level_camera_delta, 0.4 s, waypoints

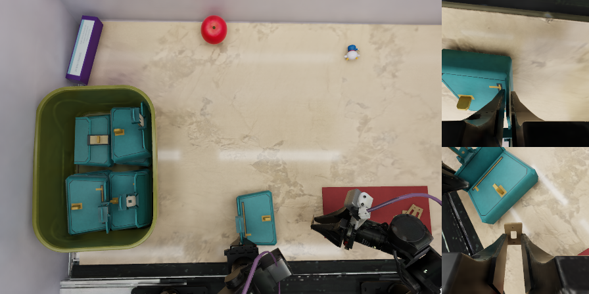R 270 763 -99, -84 46 29, 50 42 76, 20. L 85 806 -154, 8 99 7, -99 9 -9, 3. Camera 870, 4 99 12, 100 -4 0

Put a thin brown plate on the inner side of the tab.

R437468507538468519480 L500500500500500500497
